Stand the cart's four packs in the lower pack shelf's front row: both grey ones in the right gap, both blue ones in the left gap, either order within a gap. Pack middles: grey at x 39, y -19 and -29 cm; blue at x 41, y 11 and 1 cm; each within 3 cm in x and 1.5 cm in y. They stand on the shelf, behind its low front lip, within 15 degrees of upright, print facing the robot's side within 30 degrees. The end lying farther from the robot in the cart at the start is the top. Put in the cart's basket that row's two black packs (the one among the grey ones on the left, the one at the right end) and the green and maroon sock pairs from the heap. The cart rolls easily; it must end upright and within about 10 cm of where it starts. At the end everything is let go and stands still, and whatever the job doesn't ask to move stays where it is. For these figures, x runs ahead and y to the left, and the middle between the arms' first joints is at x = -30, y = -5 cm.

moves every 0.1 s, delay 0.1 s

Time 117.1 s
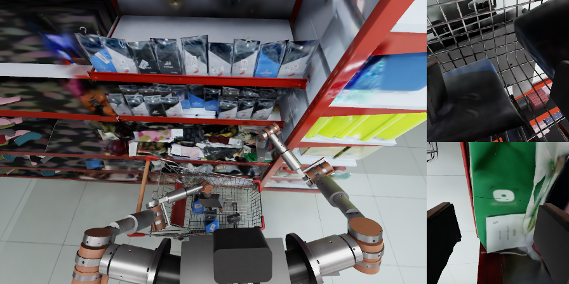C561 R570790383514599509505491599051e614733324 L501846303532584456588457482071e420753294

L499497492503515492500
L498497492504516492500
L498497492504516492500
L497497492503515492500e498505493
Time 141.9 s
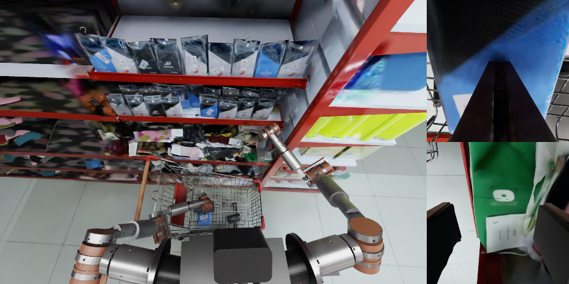C561 R570790383514599509505491599051e614733324 L480872302502598478600499506000e424759281

L500500485497499499500
L500500489
L499500490498499500500
L500500488497499500500
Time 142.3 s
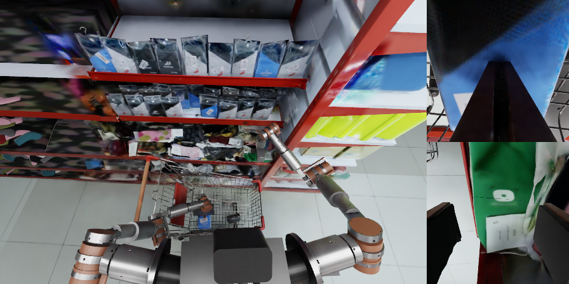C561 R570790383514599509505491599051e614733324 L480872298503597475600499507000e422761279

L500500489
L500500490
L500500490
L500500490
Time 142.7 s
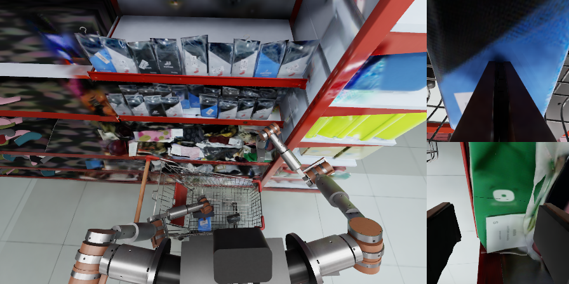C561 R570790383514599509505491599051e614733324 L480872293503596473600499508000e421762277

L499501491
L500500493
L499494498
L498489501
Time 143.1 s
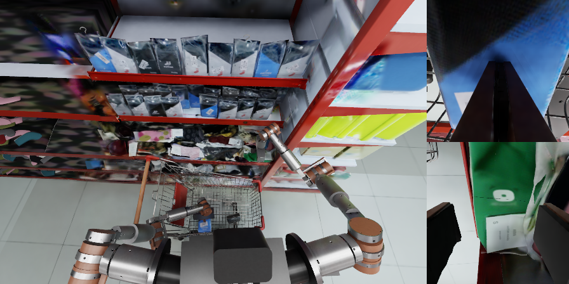C561 R570790383514599509505491599051e614733324 L480871291503596473600499508000e420763275

L499493501
L500492502
L499488503
L500492503
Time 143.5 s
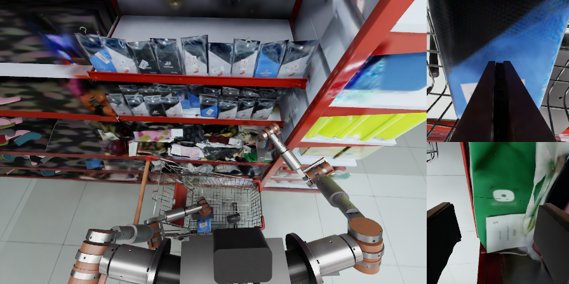C561 R570790383514599509505491599051e614733324 L478868291503596473600499508000e417763274

L500497501e503500497
L500499500e504500496
hold
hold
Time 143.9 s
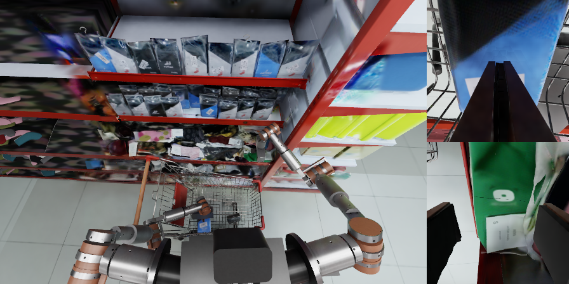C561 R570790383514599509505491599051e614733324 L478867291503596473600499508000e417764274

hold
L500502504501498501500e503499502
L498506515504495503500e505497505
L496510528509492505500e507496508
L495512539514489507500e508495511
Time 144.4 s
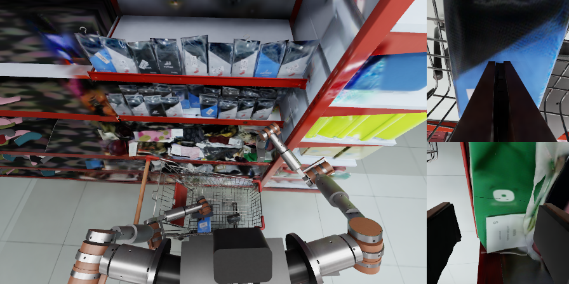C561 R570790383514599509505491599051e614733324 L477869297501598479599503515000e418763276

L494512546516487507500e510493513
L494510549517487505500e509493513
L496506548516489503500e508493512
L497503543514491502500e508494511
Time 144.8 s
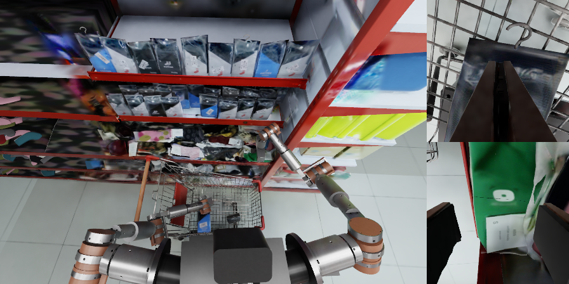C561 R570790383514599509505491599051e614733324 L474873317494600503593505535000e422760280

L499501534512493501500e506495508
L499500520507496500500e503497505
L500499507e501499502
L500500501
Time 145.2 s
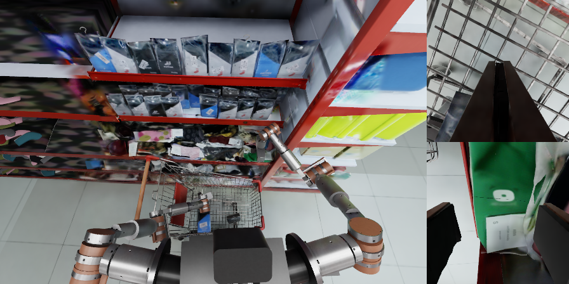C561 R570790383514599509505491599051e614733324 L474874327493599513591501542000e424758283

hold
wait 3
L502504499500501497500
L504509497500502493500
L502512497500502493500
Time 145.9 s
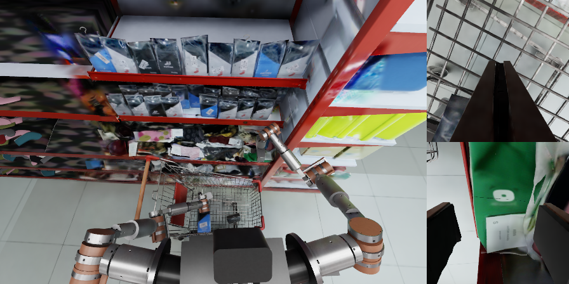C561 R570790383514599509505491599051e614733324 L475875327498599514591496541000e423759282

L500512498500501494500e495506488
L500509498500501495500e498505488
L500509497499500496500
L501509499500500495500
